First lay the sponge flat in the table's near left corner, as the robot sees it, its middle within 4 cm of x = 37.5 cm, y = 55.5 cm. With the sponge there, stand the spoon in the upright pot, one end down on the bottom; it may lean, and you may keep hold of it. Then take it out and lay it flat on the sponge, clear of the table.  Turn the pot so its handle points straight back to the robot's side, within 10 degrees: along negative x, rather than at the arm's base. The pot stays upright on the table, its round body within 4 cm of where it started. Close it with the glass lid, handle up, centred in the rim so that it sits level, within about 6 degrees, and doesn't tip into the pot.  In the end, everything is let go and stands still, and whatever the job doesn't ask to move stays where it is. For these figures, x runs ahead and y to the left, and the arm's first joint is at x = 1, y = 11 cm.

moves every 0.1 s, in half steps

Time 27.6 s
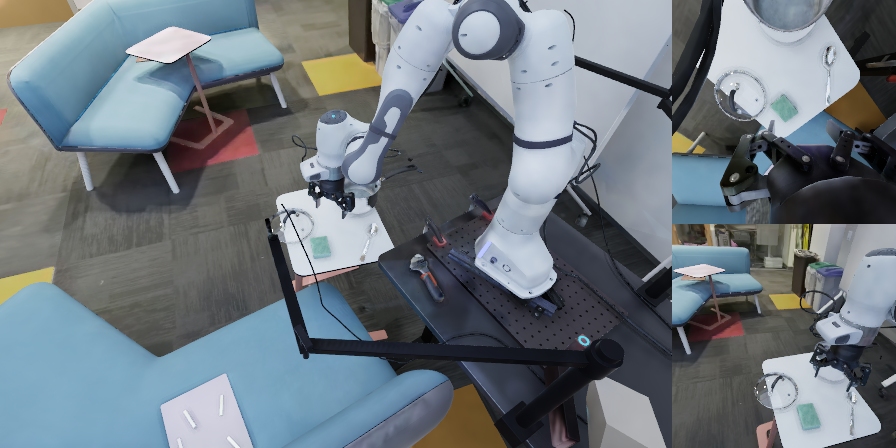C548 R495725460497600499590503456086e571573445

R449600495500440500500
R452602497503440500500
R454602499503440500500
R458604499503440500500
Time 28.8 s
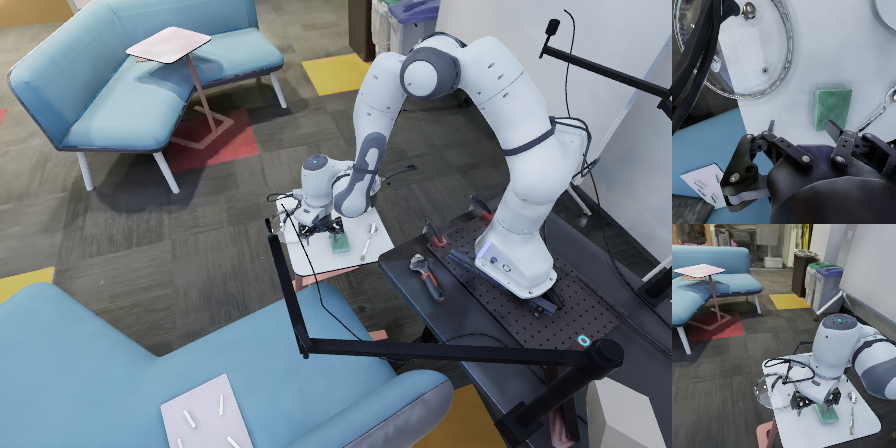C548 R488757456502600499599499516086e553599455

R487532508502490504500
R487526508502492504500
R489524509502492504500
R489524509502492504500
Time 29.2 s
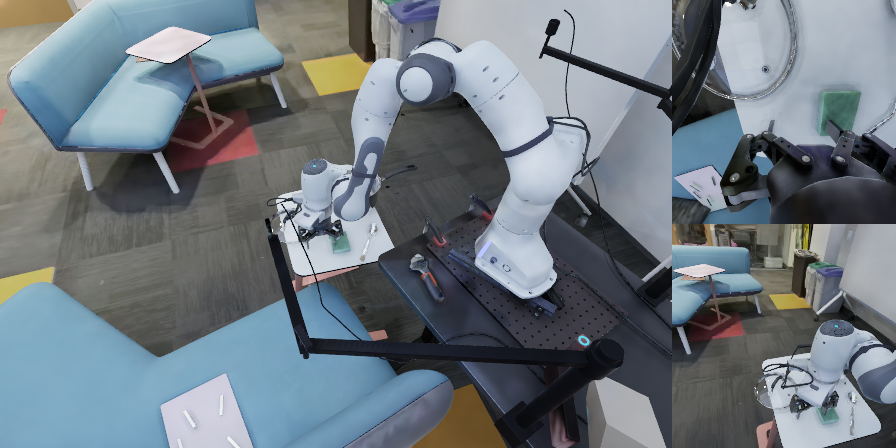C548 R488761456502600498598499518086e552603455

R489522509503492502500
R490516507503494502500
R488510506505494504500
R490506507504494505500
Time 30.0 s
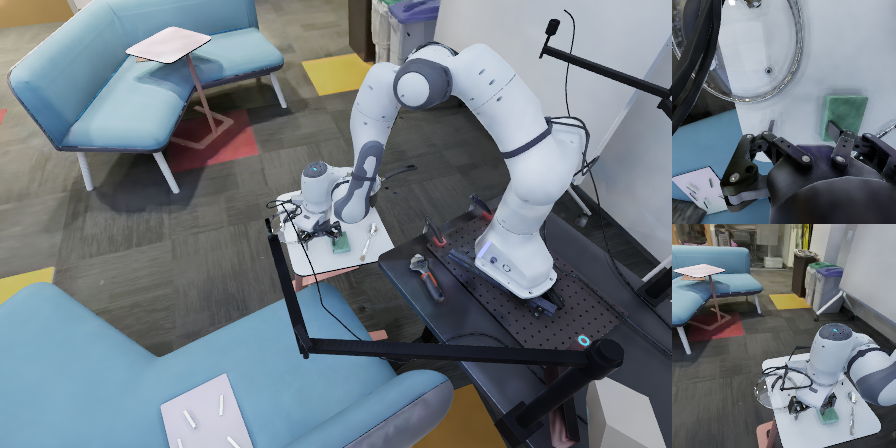C548 R487763457500600500598500520086e551605455

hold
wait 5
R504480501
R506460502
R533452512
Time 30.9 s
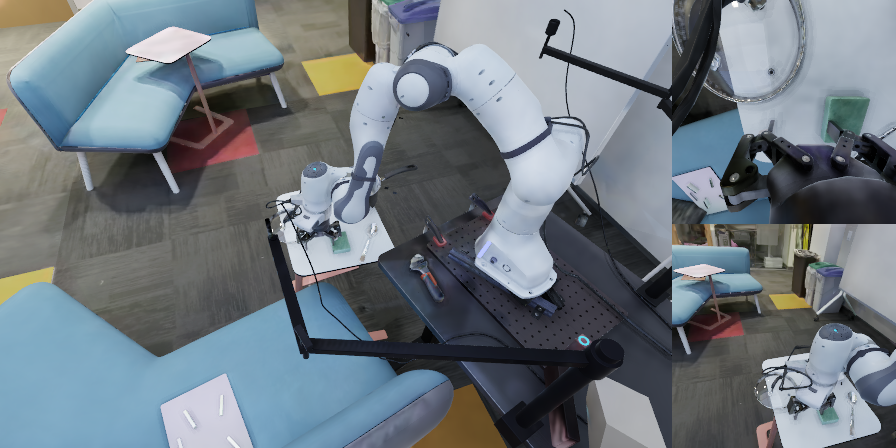C548 R486763457500600500598500521086e551605455

R561446518
R579448521
R586466521
R580480516
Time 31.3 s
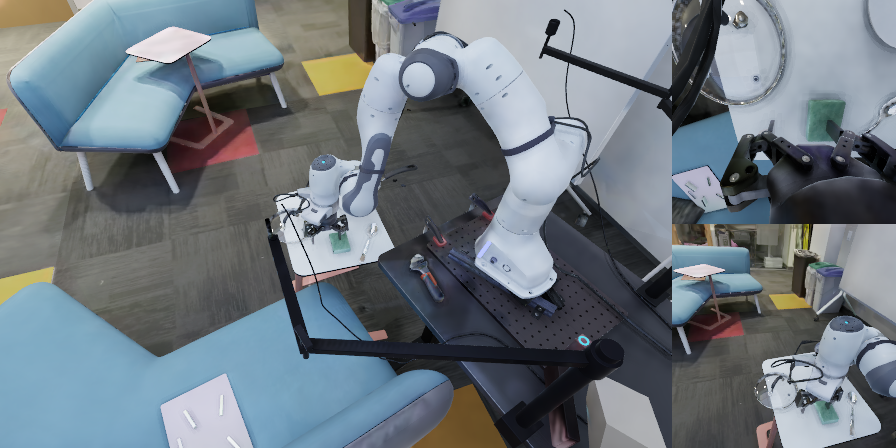C548 R493759461499600501598500521086e554600457

R570492509
R559496504
R549496501
R536490502
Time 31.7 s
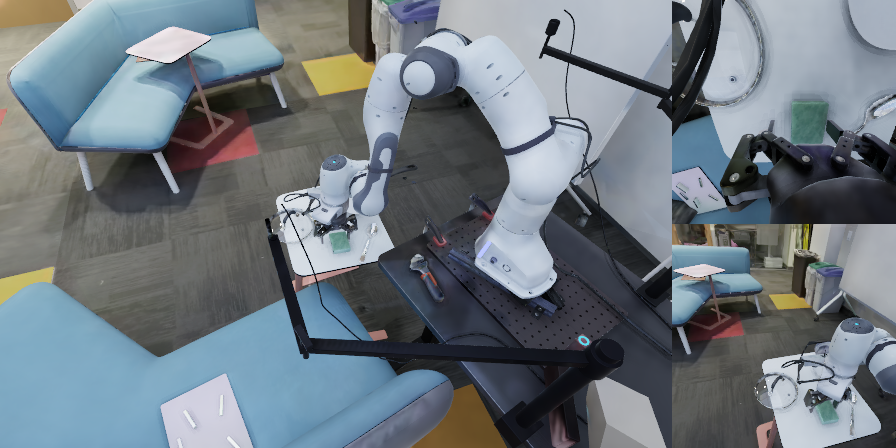C548 R500761463500600500598500521086e555599458

R526492499
R518496499
R514500498
R514506498
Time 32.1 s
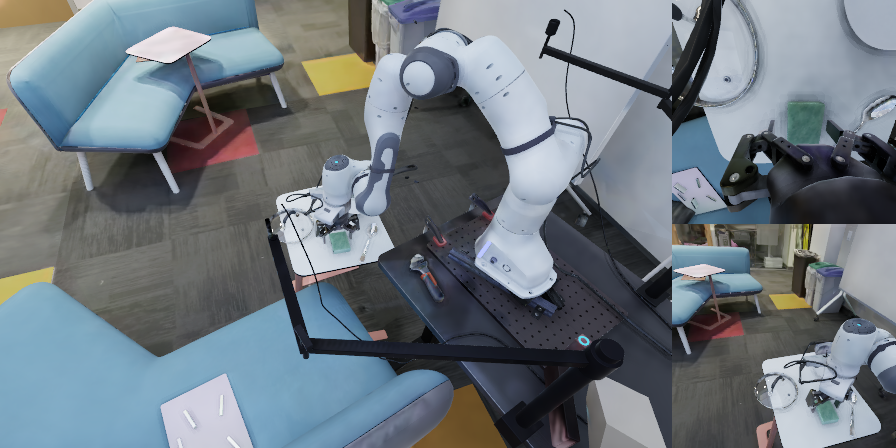C548 R501762463500600500598500521086e555599458

R512512497
R511510495
R508506496
R505502496
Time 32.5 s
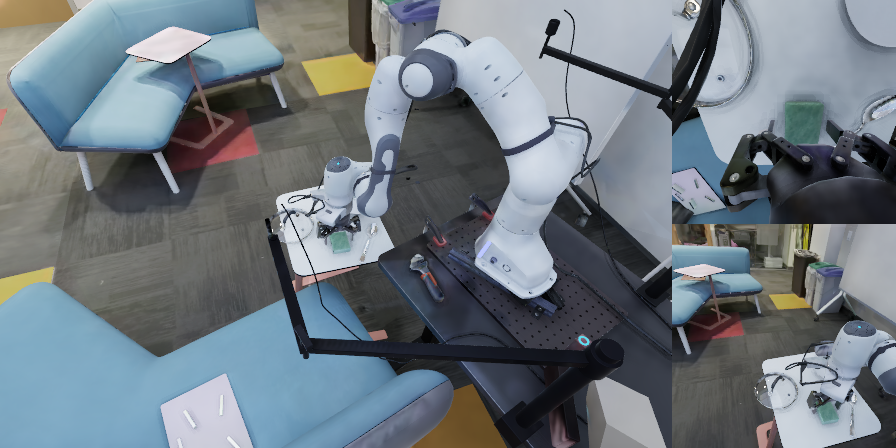C548 R502763463500600500598500521086e555600458

R502498497
hold
R504498498
R504498498
R504498498
R504498498
R504498498
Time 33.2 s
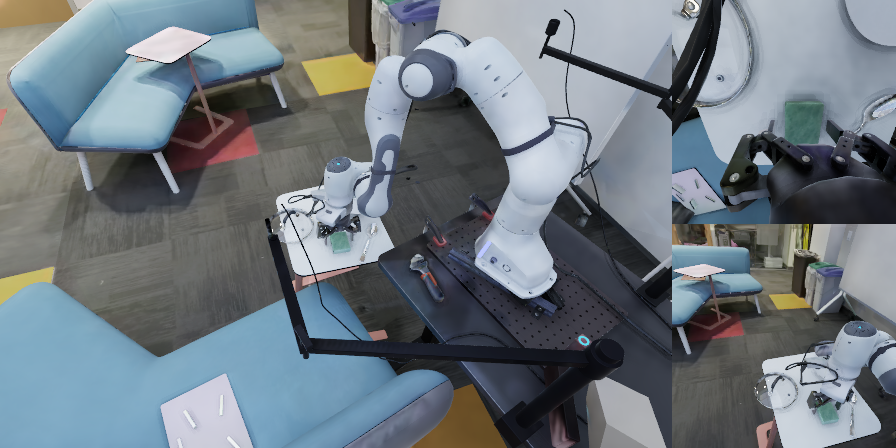C548 R503763463500600500598500521086e555600458

hold
hold
hold
hold
hold
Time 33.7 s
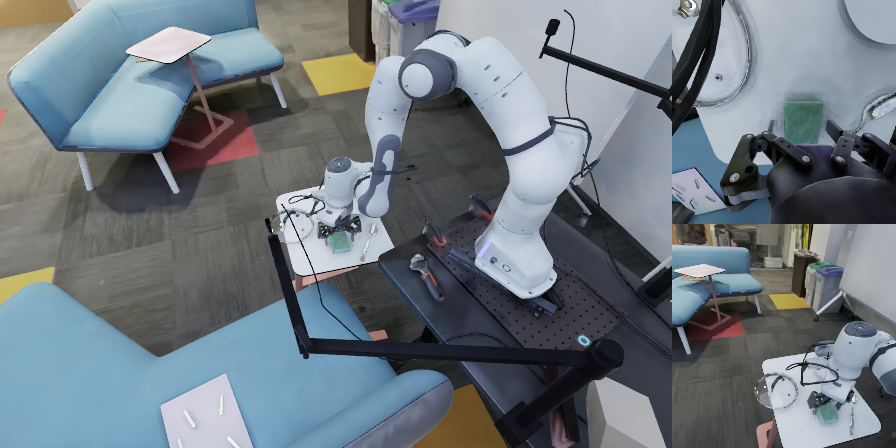C548 R503763463500600500598500521086e555600458

R499496502500502500460
R499496502500502500460
R499496502500500500460
R499496502500500500460
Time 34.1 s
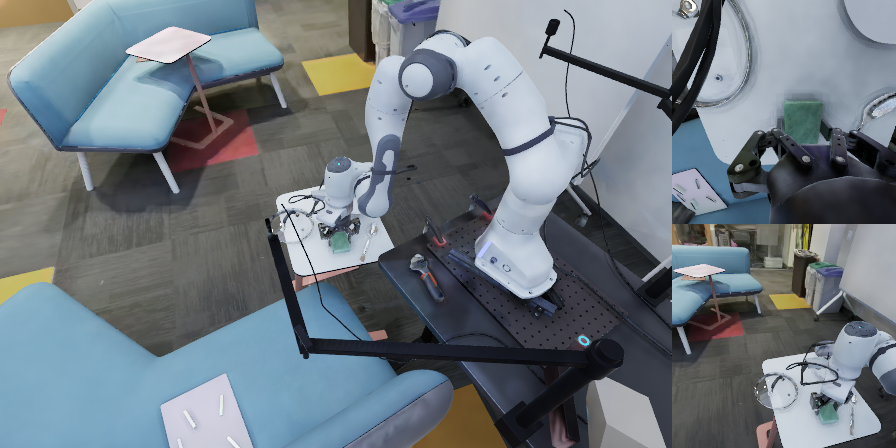C548 R503763463500600500598500520060e555600458

R500498500501500498460
R500498500501500498460
R501500498501500498460
R503500500501500498460
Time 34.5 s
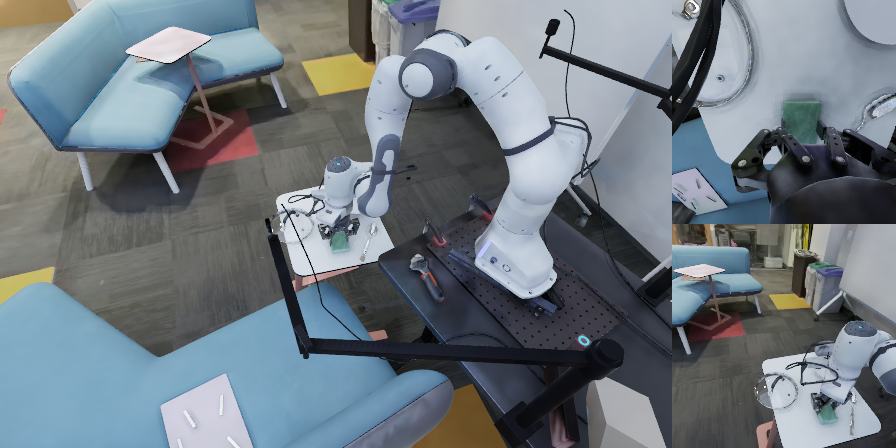C548 R502763463500600500598500520051e555600458

R503500500501500498460
hold
hold
hold
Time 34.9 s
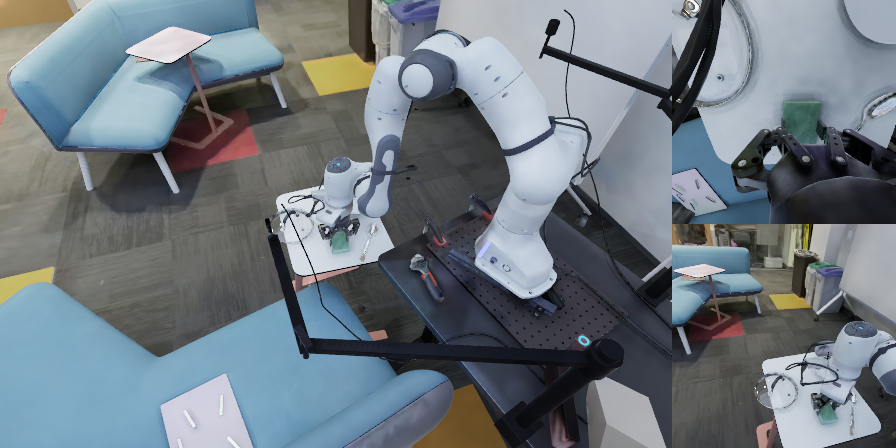C548 R503763463500600500598500520051e555600458

hold
R497480498500506500490
R490458493500512500490
R467456474498520499490
R446458455498528499490
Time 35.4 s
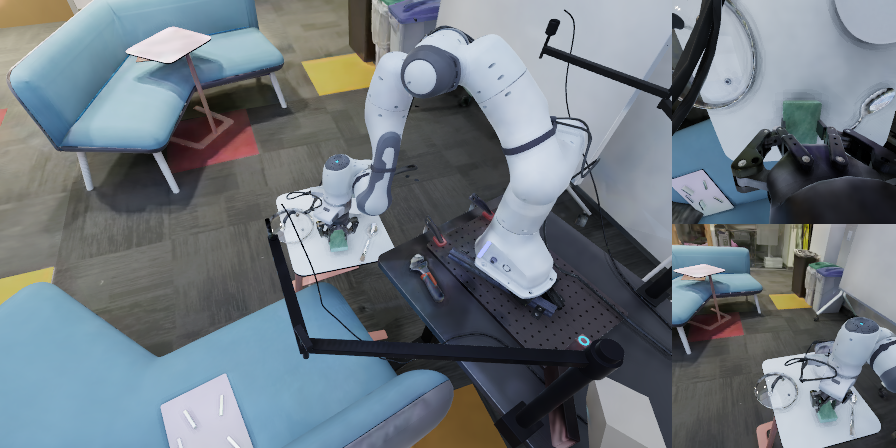C548 R500759462499600501599501514051e555597456

R437470444498530499490
R427486437498532499490
R422498438498534499490
R421506442497532498490
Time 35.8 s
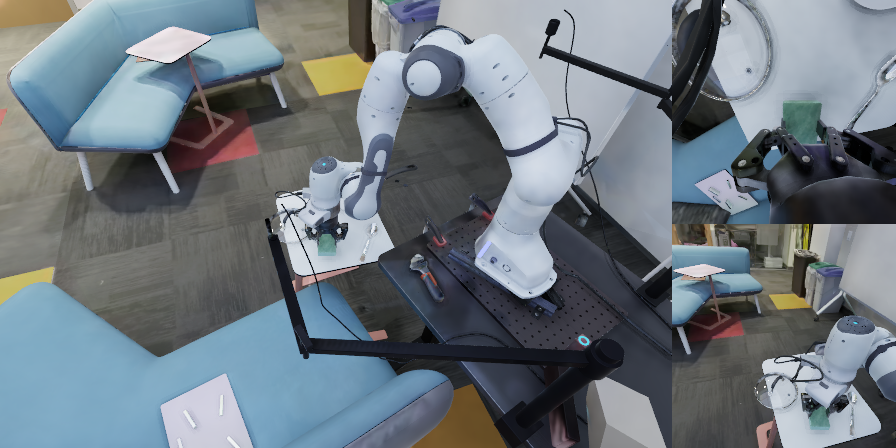C548 R491755453500600501600500499051e553595450

R423516449497530498490
R430526456496528499490
R437536464496526499490
R447540471496522499490
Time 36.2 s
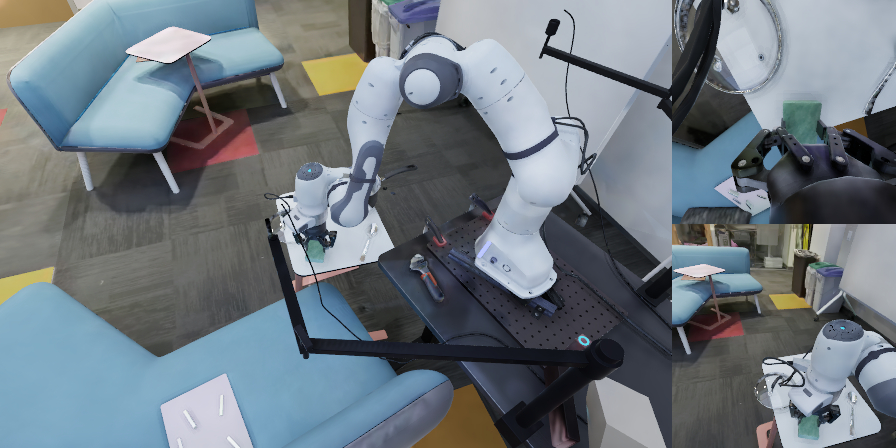C548 R483754446500600502599500487051e550597446

R453538476496518499490
R463534483496514499490
R471534489496510499490
R479536492496508499490
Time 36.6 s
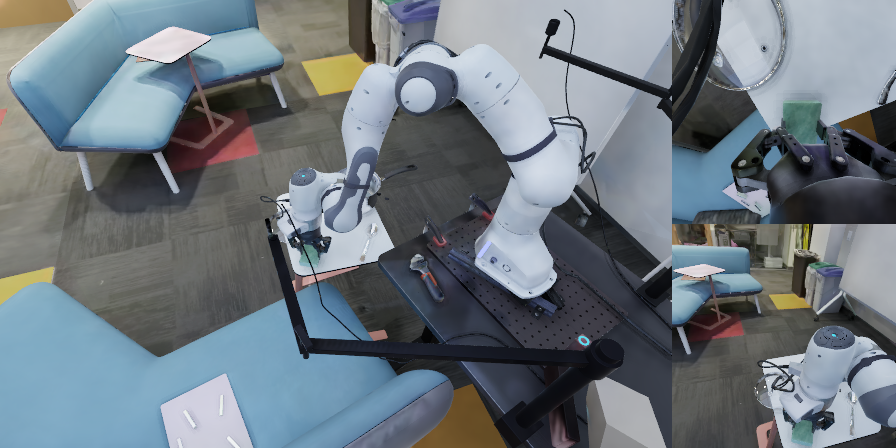C548 R479757444500600502598500481051e548600444

R482540494496508499490
R484542495496508499490
R484542495497508500490
R484538495497506500490
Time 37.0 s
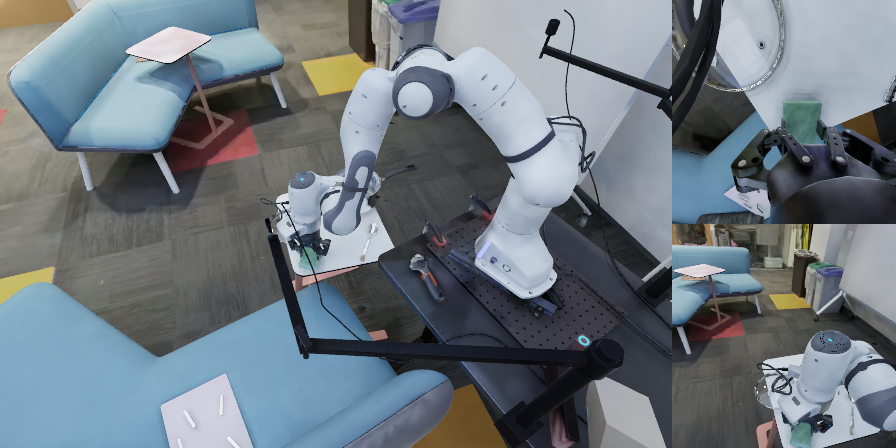C548 R479760443500600501598500479051e547603444

R482532497497506500490
R482526497
R484522498
R486522499
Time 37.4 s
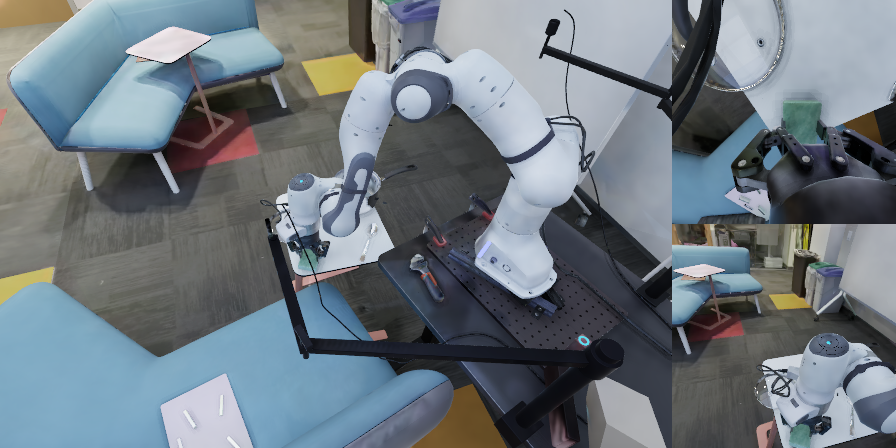C548 R478761443500600501597500478051e546604444

R488520499
R488520499
R491516499
R494508498
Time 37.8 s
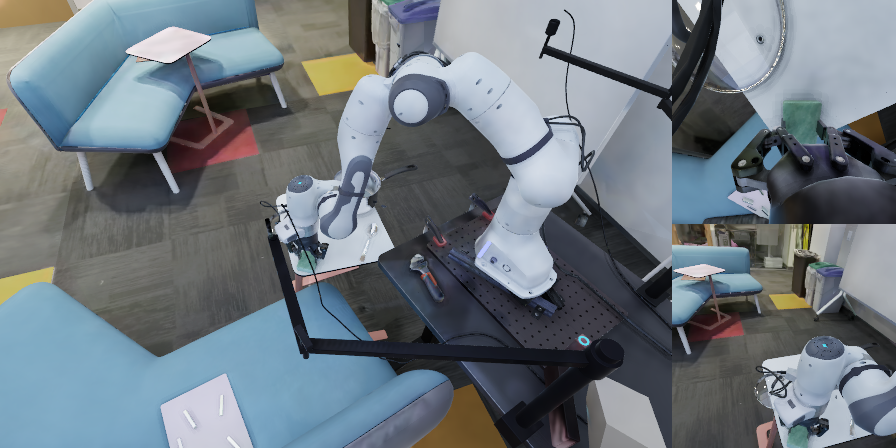C548 R477763443500600500597500475051e545606444

R497502500
hold
hold
R502496501
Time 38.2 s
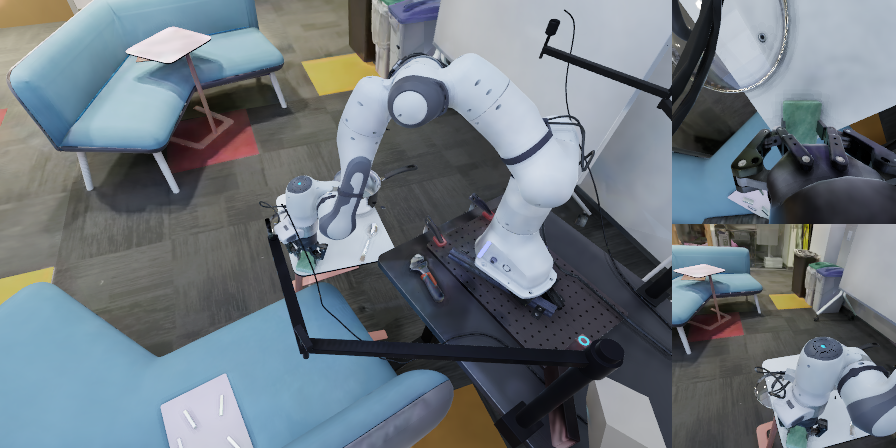C548 R476764443500600500597500476051e545607444

R503496500
R503496500
R503496500
R503496500
R503496500
R503496500
R503496500
R503496500
R503496500
R503496500
R503498500
R503498500
R503498500
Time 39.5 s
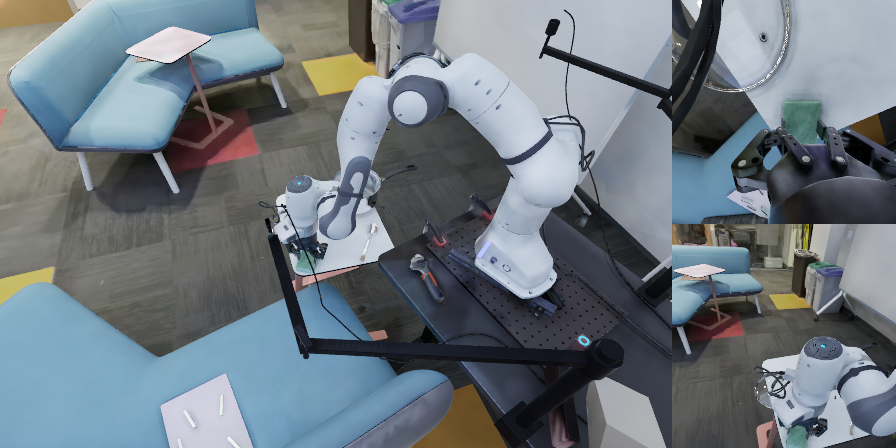C548 R476763443500600500597500477051e545607444

R503498500500500500534
R503498500500500500533
R503498500500500500533
R502498501500500500525
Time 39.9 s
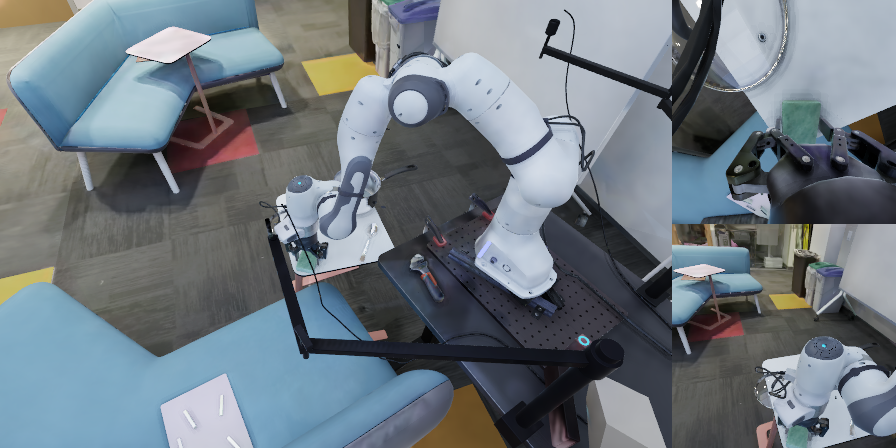C548 R477763443500600500597500477068e545607444

R500474500500500500517
R499448502500500500508
R532428511508502499500
R567416520516504495500
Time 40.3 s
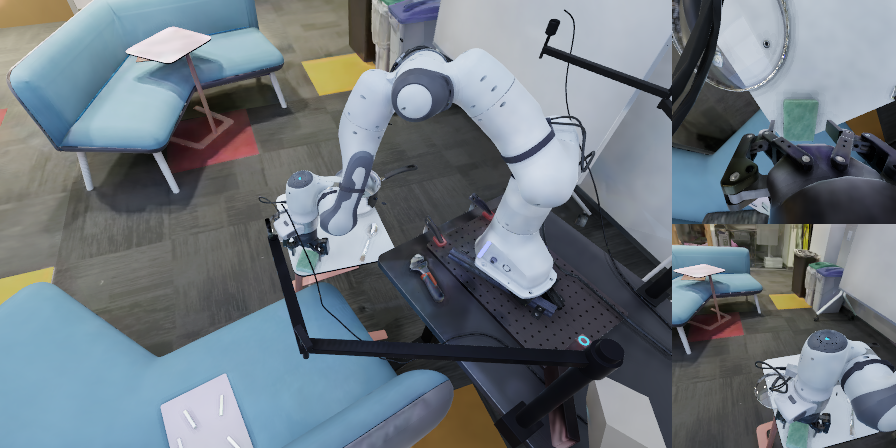C548 R477758444500600501597501477085e547602443

R598434525523506492500
R610456529526506492500
R607474523528506493500
R601490522526506494500
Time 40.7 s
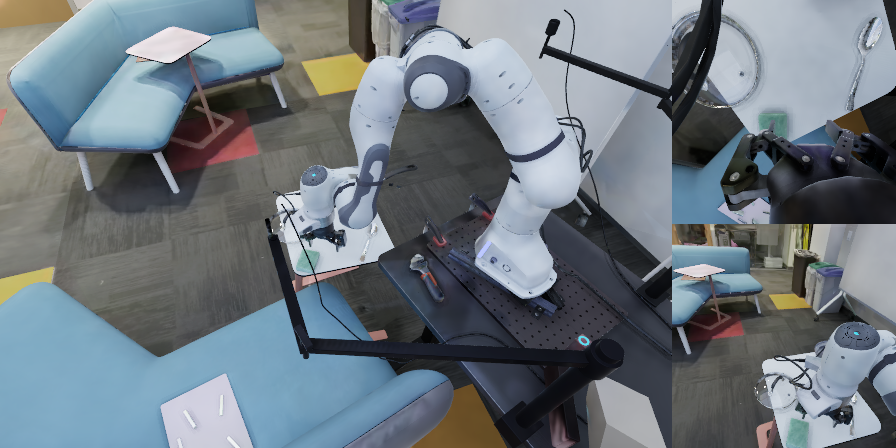C548 R493752448505599512597498475085e550591436

R595498522527506497500
R590500523526506499500
R587504524526506499500
R584506524524506498500
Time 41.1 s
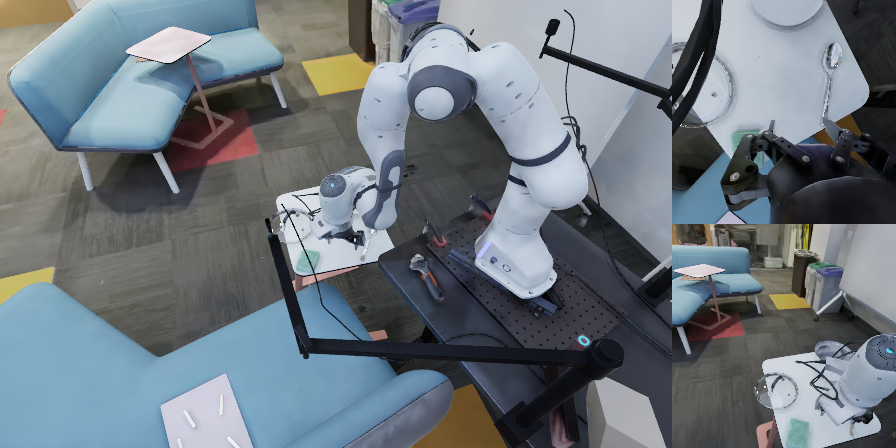C548 R508753452509597524596498472085e550589427

R581506525524504498500
R572514523523504499500
R559520521520502500500
R546528519517502500500
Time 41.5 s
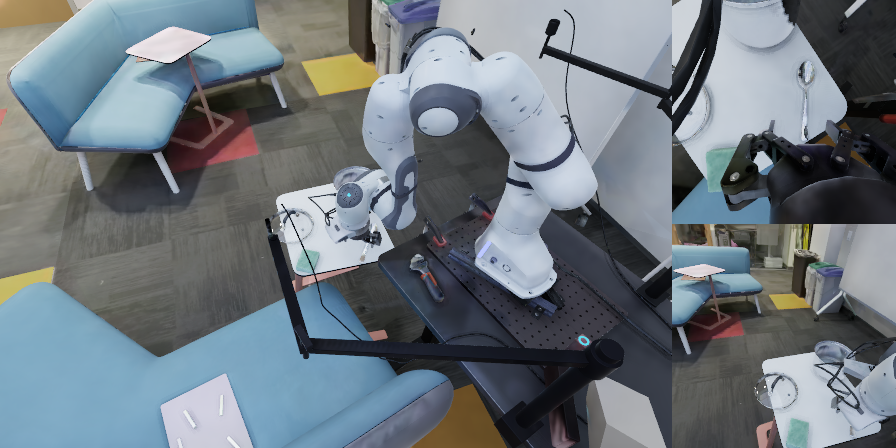C548 R521754455513594533595498469085e549589417

R534532518514502501500
R523530517512500501500
R509526514509500501500
R499526512508498503500
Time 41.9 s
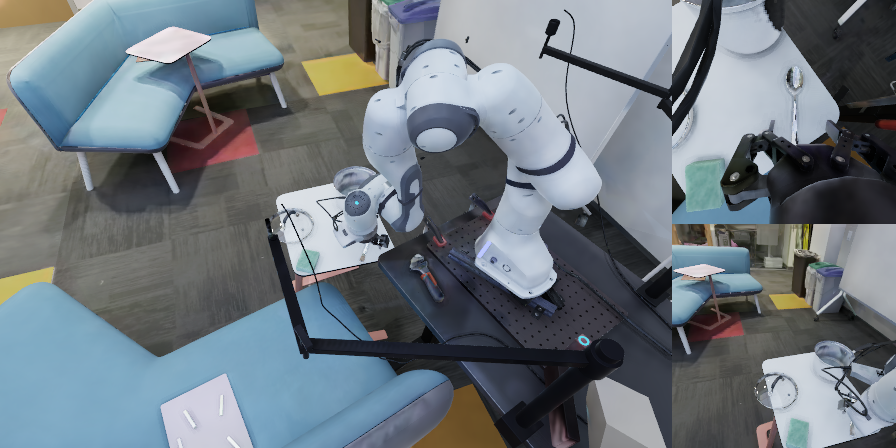C548 R527756456514592536595498468085e547592412

R490526510505498504500
R489528509505498504500
R486530509505498504500
R483532510505498504500
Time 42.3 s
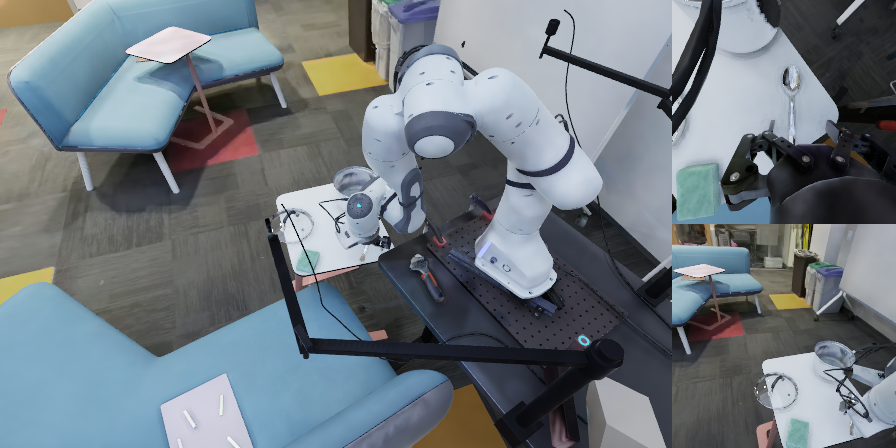C548 R529758456515592537594498467085e546594411

R480534510505496504500
R477530511505496504500
R476524510505496504500
R476518510505496504500
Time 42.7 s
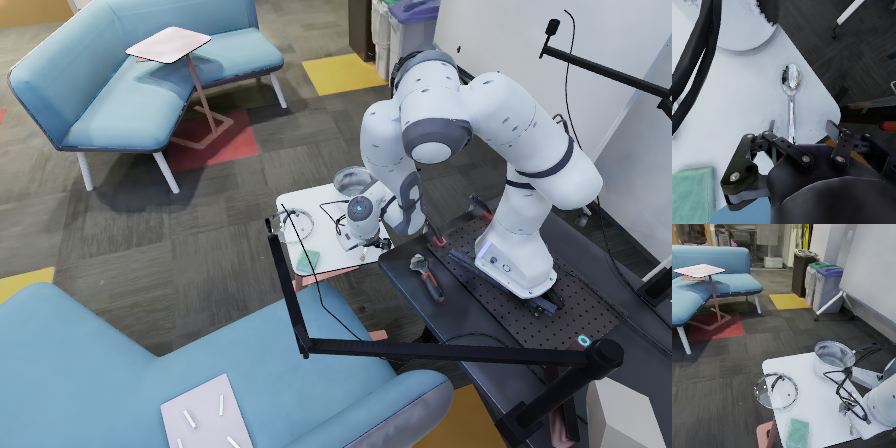C548 R529761457515592537595498467085e544597410

R475516507504496505500
R475514507504496505500
R477514508505496504500
R482512507
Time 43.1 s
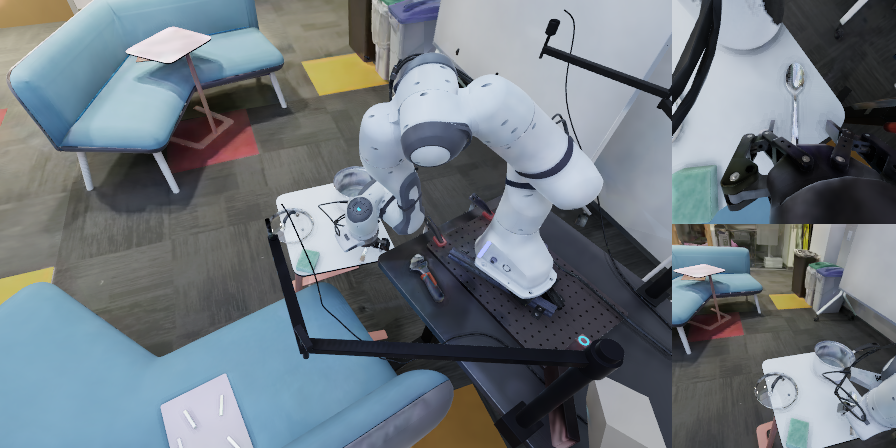C548 R528761457513592538595499469085e544598409

R486510505
R493506502
R498502503
hold
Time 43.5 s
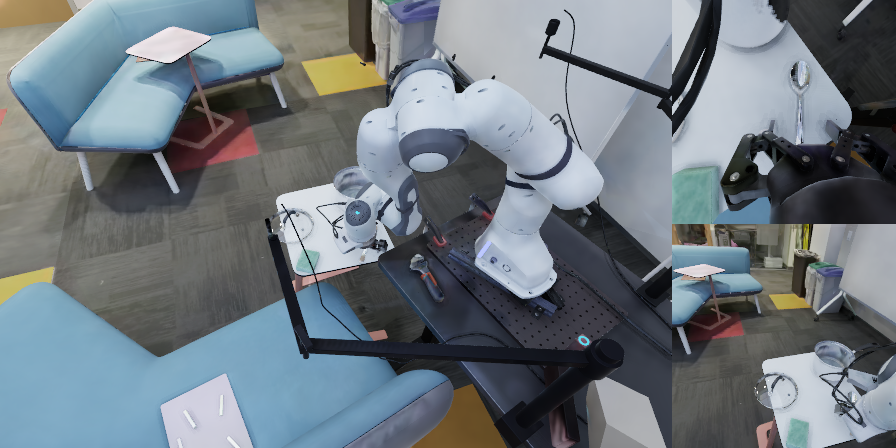C548 R526763458513591539595500469085e543600408

hold
R501496498
R502496497
R502496497
R502496497
R502496497
R502496497
R502496497
R502496497
R502496497
R502496497
R502498497
hold
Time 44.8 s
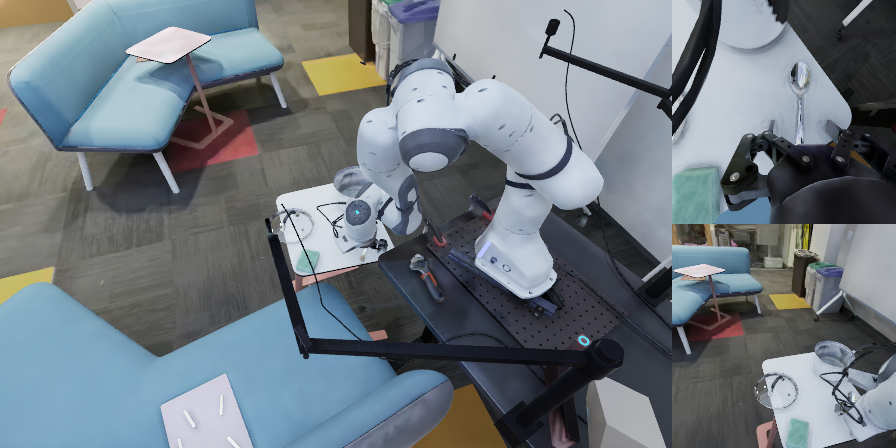C548 R526763458513591539595500469085e543600408

hold
hold
hold
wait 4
R499500502500500500460
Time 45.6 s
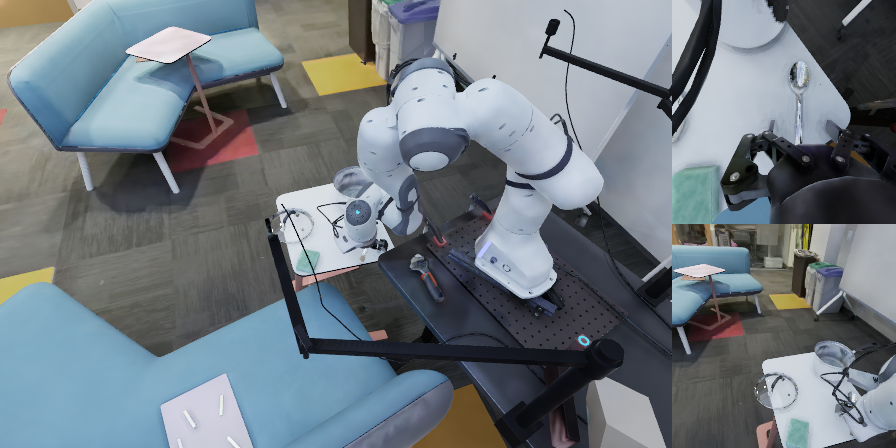C548 R526762457513591539595500469085e543600408

R499500502500500500460
R499500502500500500460
R499500502500500500460
R499500502500500500460
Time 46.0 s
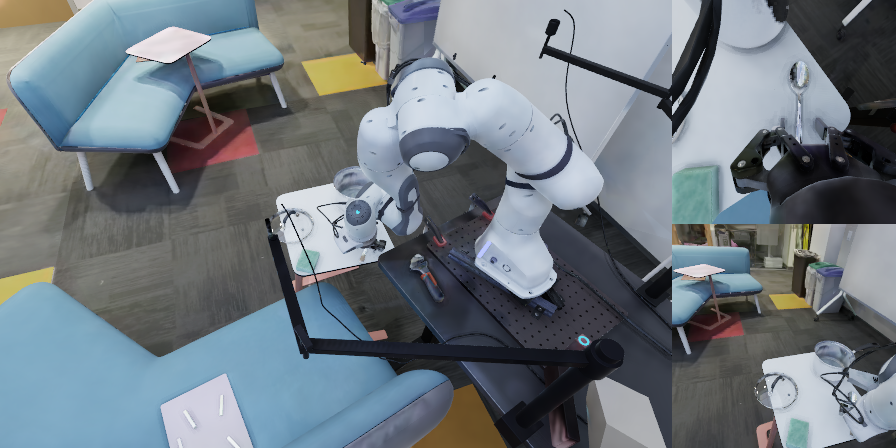C548 R526762457513591539595500469049e543600408

R499500502500500500460
R499500502500500500460
R499500502500500500466
R499500502500500500475
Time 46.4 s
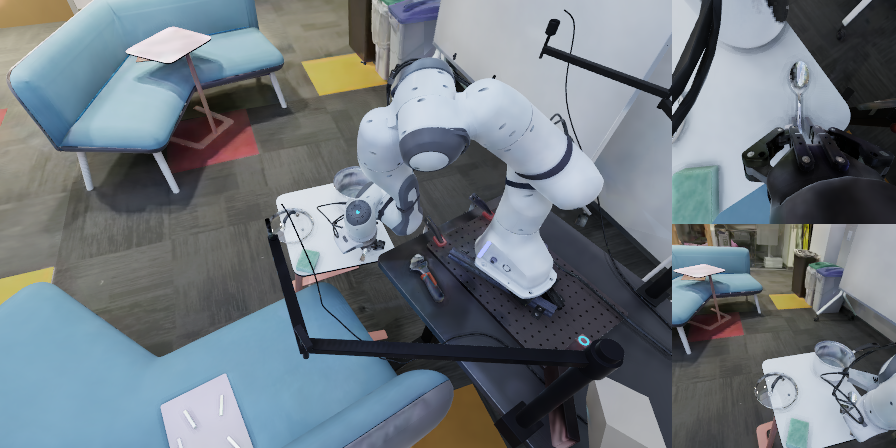C548 R526762457513591539595500469013e543599408

R499500502500500500484
R499500502500500500491
R499500502500500500491
R499500502500500500491
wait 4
R500472500497500500491
R500442500494502501491
R503404500481506506491
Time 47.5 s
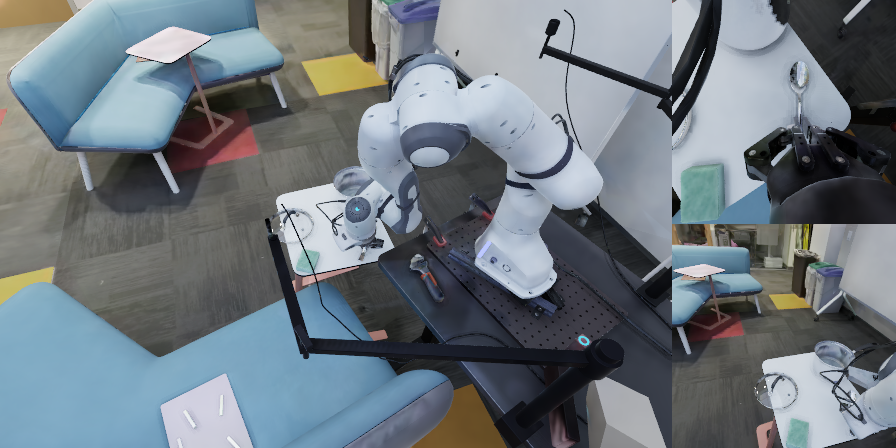C548 R525760458512592537595501468009e545596412

R508370499469508509491
R512350507458512514491
R517346515455512514491
R519374514465510511491
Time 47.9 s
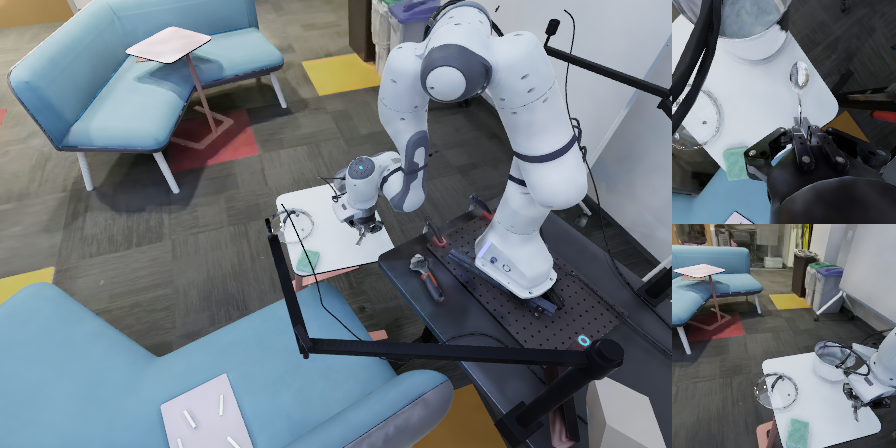C548 R523745458507598521593501464009e557580430

R521392518469508509491
R522426507476506505491
R516436505474506506491
R514450505476504505491
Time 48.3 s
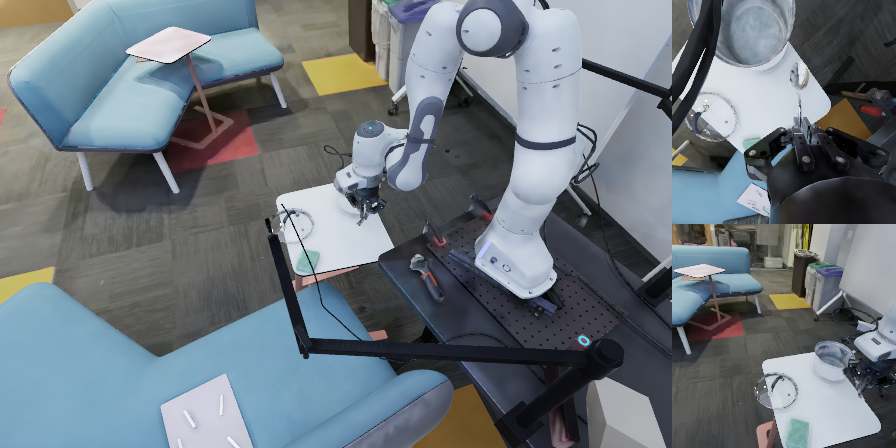C548 R523730464501600507591502459009e576568444

R508448523471506506491
R510460524476504505491
R501452546469506509491
R493458557466508512491
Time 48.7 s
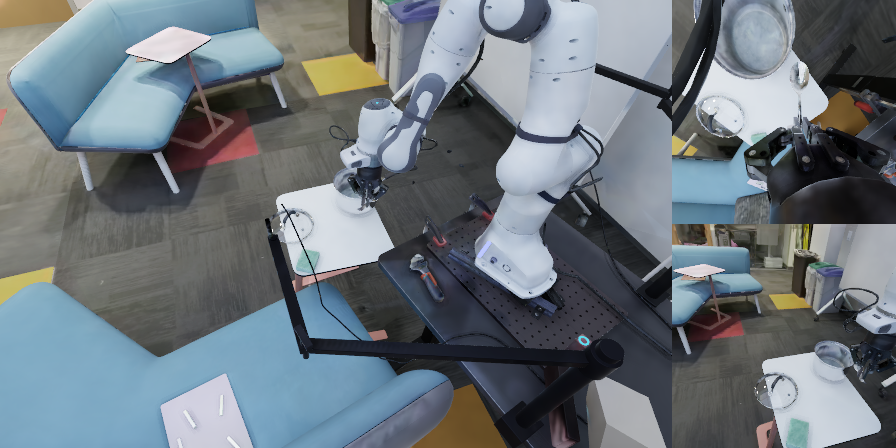C548 R524722470496600495590501456009e588565451

R482462566461508516491
R476470567463508517491
R468482564461508519491
R459488559460508521491
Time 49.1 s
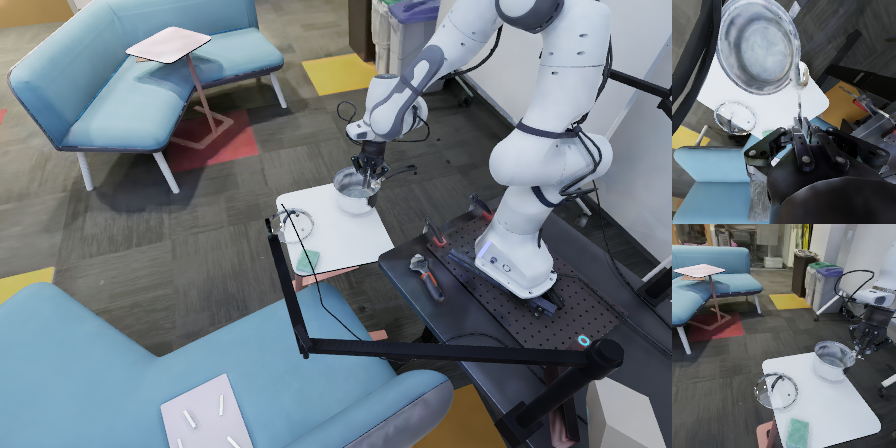C548 R525715486488597480587501451009e600566459

R453494555460508521491
R448502558458508524491
R444508563457508525491
R445512562457508525491
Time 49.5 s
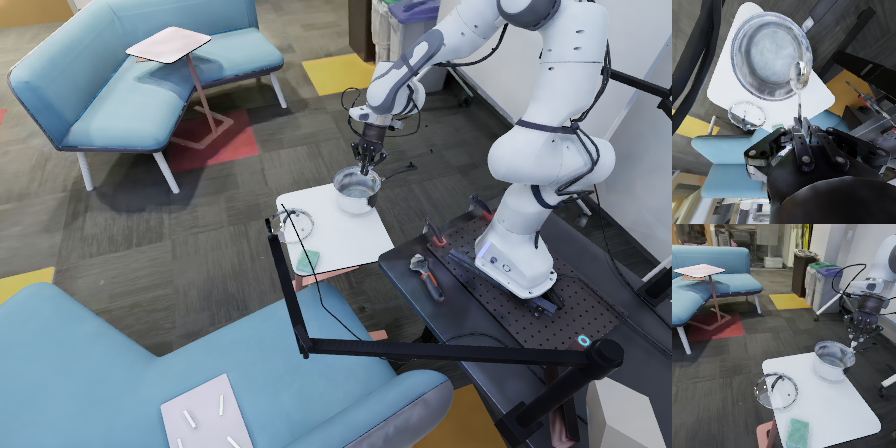C548 R523712496481593468586500448009e606571468

R446536557457510525491
R445558552456510527491
R448568541458510527491
R452590522462508524491
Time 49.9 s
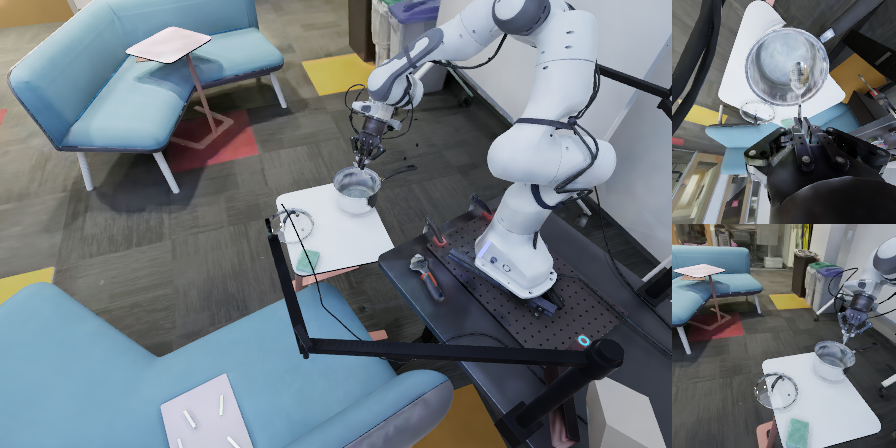C548 R520717508469583455583501444009e611585482

R458598507467508521491
R460596493471506519491
R465586487474504516491
R467562484480502510491
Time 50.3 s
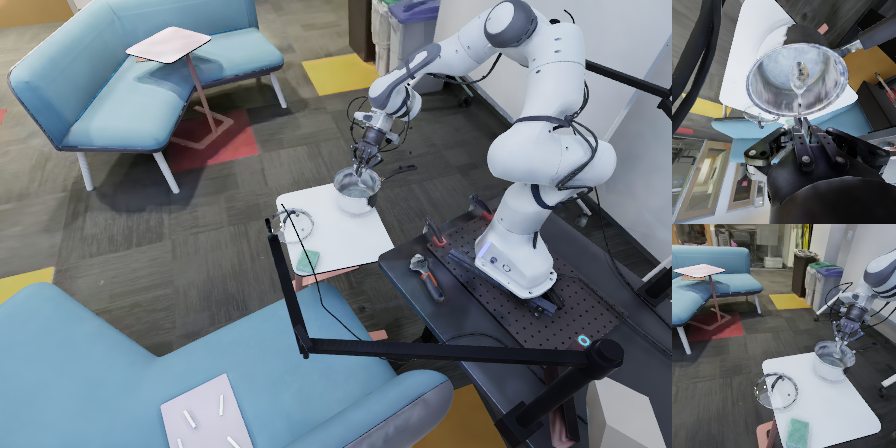C548 R518728511461576448581501441009e613598490

R473552483484502508491
R476546482489500505491
R479544477490500503491
R482544477492498501491
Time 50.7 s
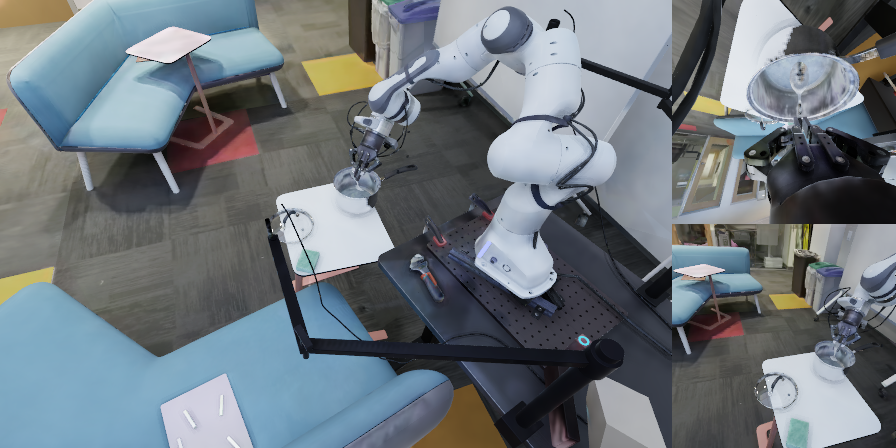C548 R517732512459574447580502440009e614603493

R482546477492498501491
R482544477493498500491
R482542477493498500491
R483540475493498500491
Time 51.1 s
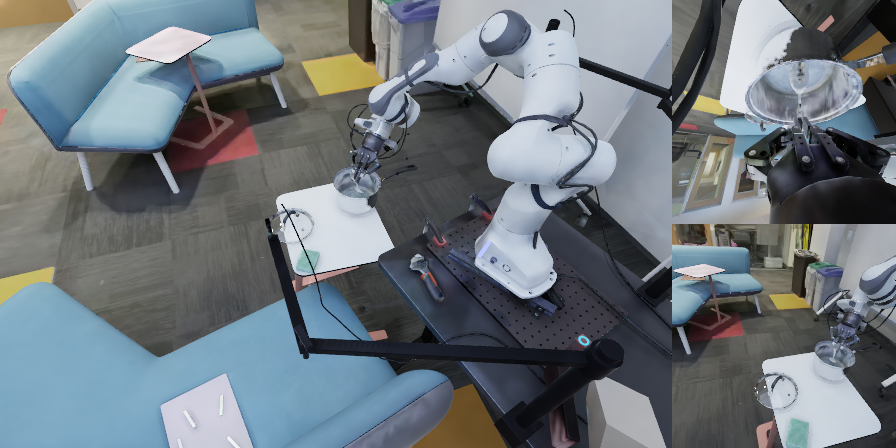C548 R517734512458573446580502440009e614605493

R483536475494498498491
R485536477494498498491
R485534477494496498491
R485534477494496498491
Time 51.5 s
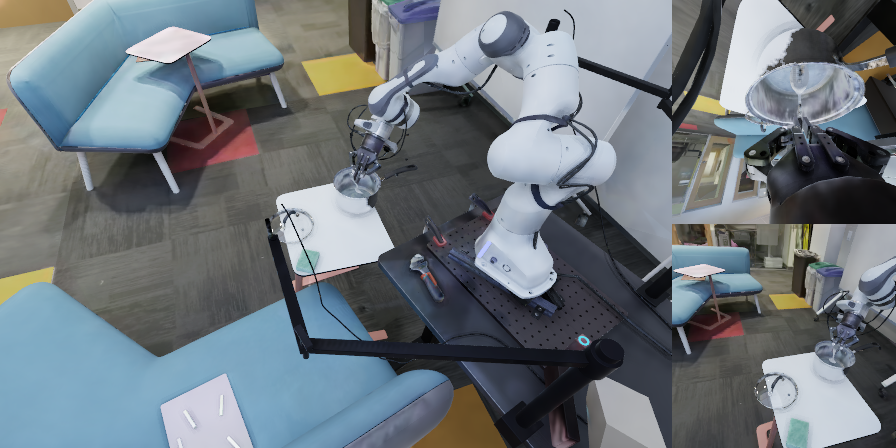C548 R517735512458573446580502440009e614606494

R486534475494496498491
R487534473494496498491
R487534473494496498491
R487536473494498498491
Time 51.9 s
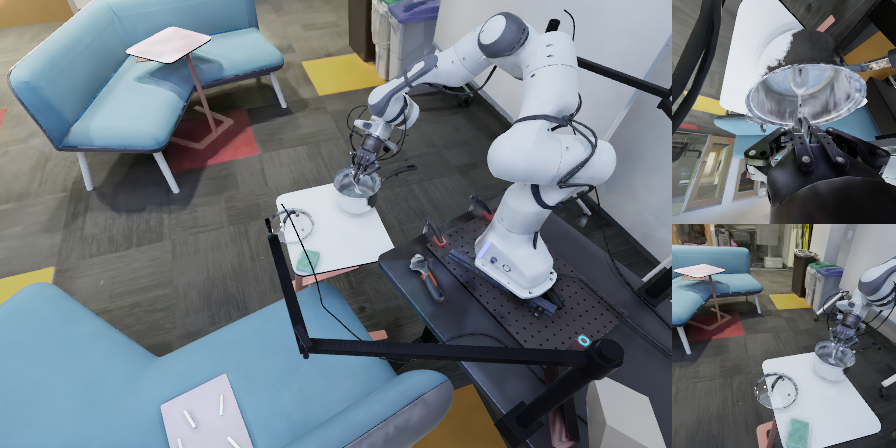C548 R517735512458573446580502440009e613607494

R486534475494498498491
R486534475494498498491
R486532475496496499491
R486530475496496499491
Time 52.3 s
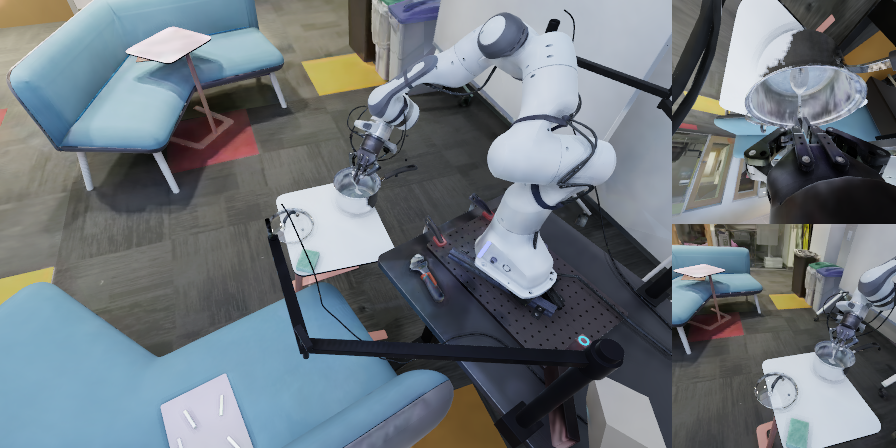C548 R517736512458573446580502440009e613607494

R486530475494496498491
R486530475494498498491
R487528478
R489518485
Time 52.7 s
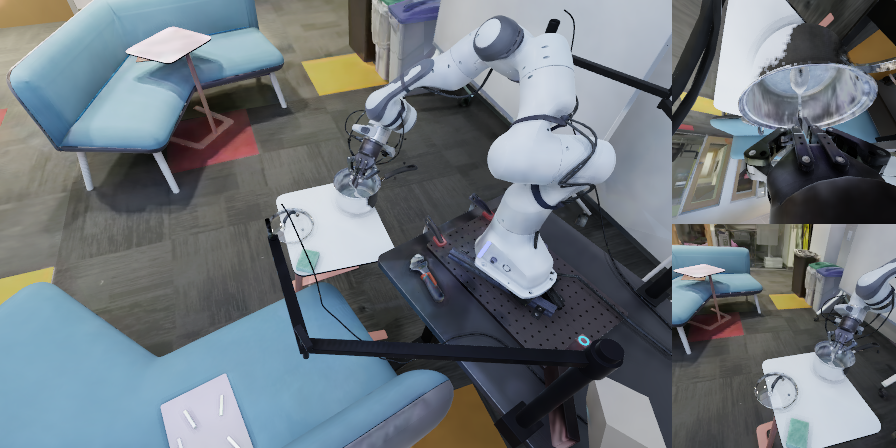C548 R515739509459572444581500441009e611609494

R495508494
R501504498
R504502501
R504502501
